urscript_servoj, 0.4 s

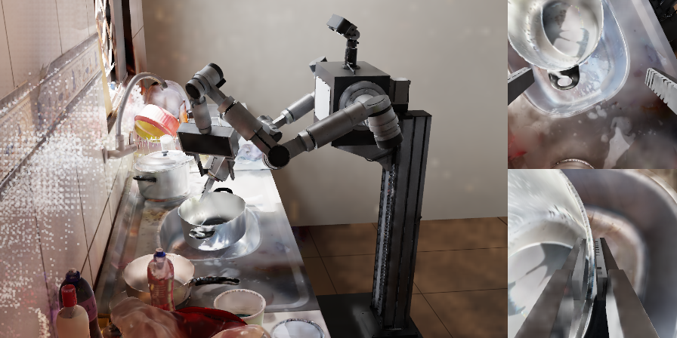R joints 151 -107 -127 -61 16 86 34, 514 28 60, 49 23 -84, 21 -97 -14, 8. L joints -156 -80 109 -72 -63 130 73, 466 302 253, -18 -38 -90, -90 43 0, 90. Camera 519 1838 828, -10 -93 -34, -99 10 0
servoj([2.6351, -1.8677, -2.2141, -1.0587, 0.2785, 1.5069, 0.5895]) # right
rq_move(233) # right
servoj([-2.7269, -1.4005, 1.9029, -1.2553, -1.1005, 2.2672, 1.2729]) # left
rq_move(4) # left

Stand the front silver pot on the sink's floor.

servoj([2.4986, -1.8589, -2.2210, -0.9407, 0.2086, 1.2854, 0.5519]) # right
rq_move(255) # right
rq_move(0) # left
